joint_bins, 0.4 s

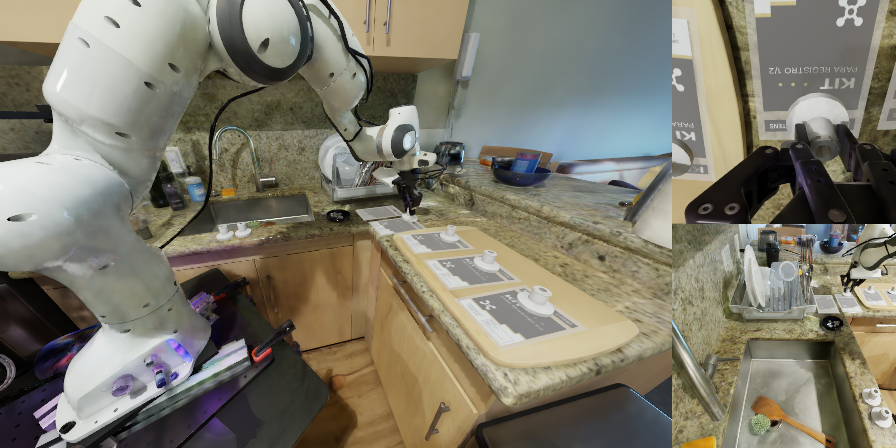R joints -24 39 13 -89 -19 139 34, 737 -183 229, 19 -13 -97, 59 80 1, 26. Camera 41 -440 534, 66 60 -46, 66 -75 -2

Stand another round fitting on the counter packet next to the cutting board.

128 131 127 127 127 132 130 0
